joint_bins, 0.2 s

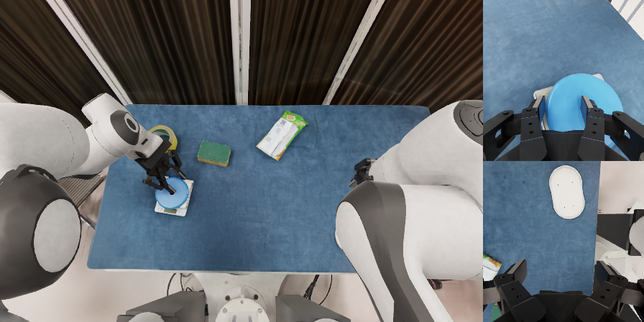R joints -1 -42 1 -154 0 112 45, 322 -251 306, -2 -2 -100, -100 0 2, 85. L joints 2 25 4 -125 -31 117 99, 442 209 54, -37 -48 -79, -88 46 14, 44. Camera 194 -12 846, 38 2 -92, 3 -100 0

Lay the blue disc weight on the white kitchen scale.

128 128 128 128 128 128 128 255 128 128 128 128 128 128 128 11
